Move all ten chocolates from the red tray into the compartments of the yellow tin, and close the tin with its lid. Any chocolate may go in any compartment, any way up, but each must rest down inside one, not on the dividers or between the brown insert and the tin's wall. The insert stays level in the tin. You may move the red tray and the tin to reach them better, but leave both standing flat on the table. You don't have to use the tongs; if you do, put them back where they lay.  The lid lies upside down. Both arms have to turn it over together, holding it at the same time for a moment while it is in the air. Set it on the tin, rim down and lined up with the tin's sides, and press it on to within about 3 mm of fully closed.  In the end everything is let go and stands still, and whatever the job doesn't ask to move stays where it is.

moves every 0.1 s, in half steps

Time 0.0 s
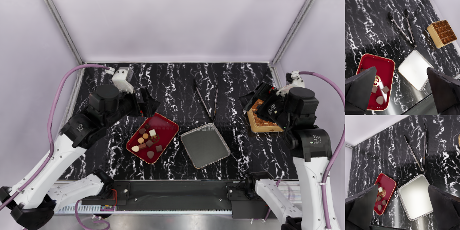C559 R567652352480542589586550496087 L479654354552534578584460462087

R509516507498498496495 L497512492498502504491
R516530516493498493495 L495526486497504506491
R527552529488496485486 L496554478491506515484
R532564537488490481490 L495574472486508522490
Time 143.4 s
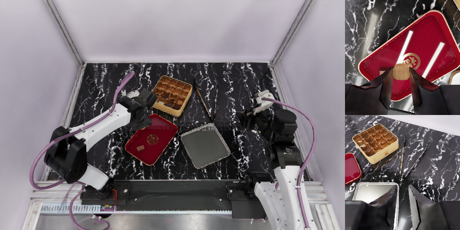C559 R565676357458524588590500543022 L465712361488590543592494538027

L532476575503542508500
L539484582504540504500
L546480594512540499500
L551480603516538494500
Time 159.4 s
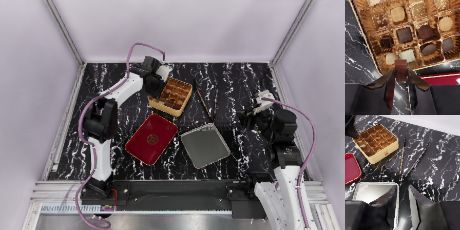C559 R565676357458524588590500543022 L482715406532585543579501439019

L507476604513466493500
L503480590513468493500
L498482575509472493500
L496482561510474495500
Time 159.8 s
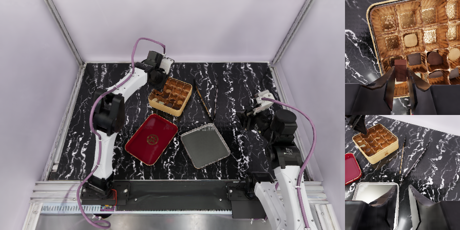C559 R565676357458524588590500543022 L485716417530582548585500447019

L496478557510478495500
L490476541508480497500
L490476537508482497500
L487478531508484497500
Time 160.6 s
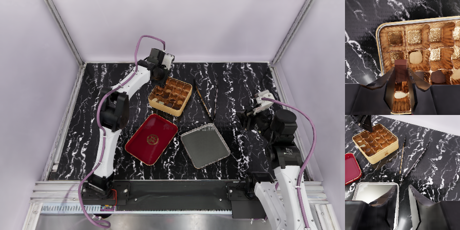C559 R565676357458524588590500543022 L487718424528581552588499453019

L486478524506486499500
L486474524508488499500
L488470521508488499500
L486472520508490499500
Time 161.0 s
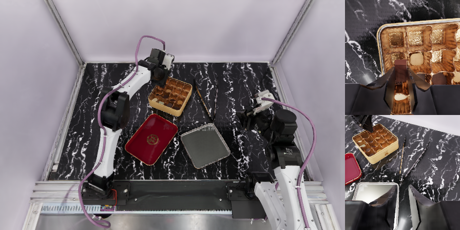C559 R565676357458524588590500543022 L486719425527581552589499455019

L488472519508490499500
L488474517506492497500
L491480511504494498500
L494488505
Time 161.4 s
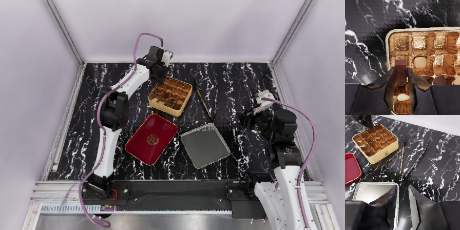C559 R565676357458524588590500543022 L485715428526579556591500458019

L498498498
L502498496
L504498496
L504498496
L502498498
L502498498
L504498498
L504498498
L502498498
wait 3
L504510498498500502500
L504522496496500502500
L504534496494500503500
L500546496492500505500
L499558494488500505500
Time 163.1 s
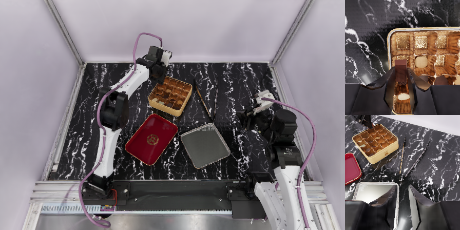C559 R565676357458524588590500543022 L485716428525579555591500459019

L499570494486500505500
L499566494488500505500
L497552494490500505500
L500534496494500503500
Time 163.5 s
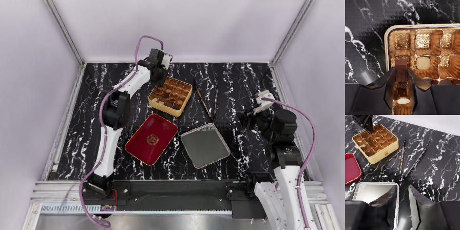C559 R565676357458524588590500543022 L484721427524582553591500459019

L500528496
L500528496
L500528496
L500528496494500503514
L500526496496500502505
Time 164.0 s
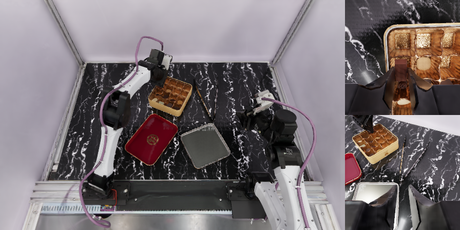C559 R565676357458524588590500543022 L484723427524582552591500459025

L500520498
L500508498498500502495
hold
hold
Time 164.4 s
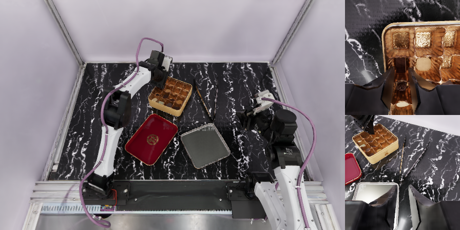C559 R565676357458524588590500543022 L484724427523583551591500459024

hold
hold
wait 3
R498508500496500496500 L502472500
R498518500489500495500 L502448502502500498500
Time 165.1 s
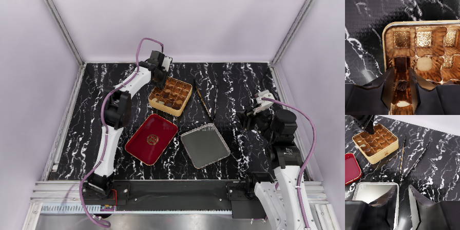C559 R565676357459525588590500543022 L484724426522584550591500459024

R496530502481500492500 L502418496505502493500
R494540503475500489500 L503396492509502489500
R494544503472500485500 L502384482509504485500
R498530500478502486500 L500382484511504485500
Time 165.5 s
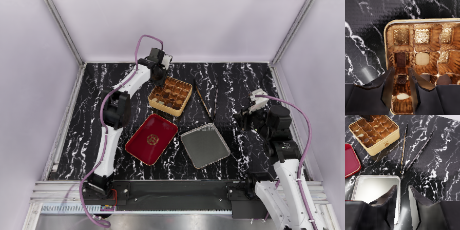C559 R563682358459537584590502543022 L484719425523584549591499459024

R498538500474502483500 L505370467519508468500
R498548502468502479500 L505372449522512456500
R494562503459502474500 L507382431523514445500
R494570503455502472500 L510376441530516437500
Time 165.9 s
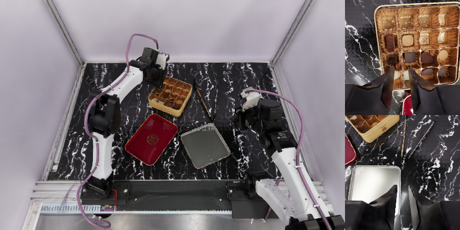C559 R561690359463553576590502543022 L484708414537578551588488454024

R502552498468504477500 L513396474529510447500
R504550496468504479500 L517402472529514447505
R504544498470504479500 L521404466529516445505
R494554503461502476500 L516412440526520439506
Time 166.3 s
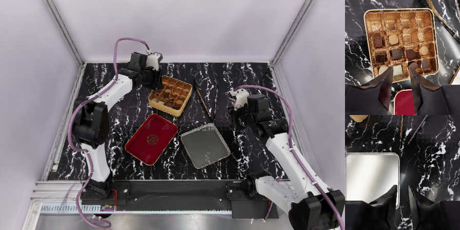C559 R561700360470570564591500542022 L484701407554564554582474450029

R494568501455502474500 L513400434527520435500
R495572494453504473500 L516388438531520432500
R497564494453504475500 L518388438531522432500
R498564496453506475500 L519392434531522434500
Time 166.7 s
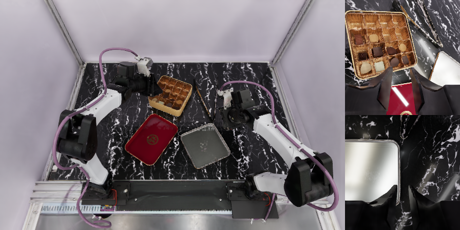C559 R559712361479587545590499543022 L485694397571543555570457443030

R497564494453504475500 L515396432530524437500
R501544490466504481500 L513410450525520451500
R503538486470504481500 L509410455526518455505
R503528486472504483500 L507416455524516459505
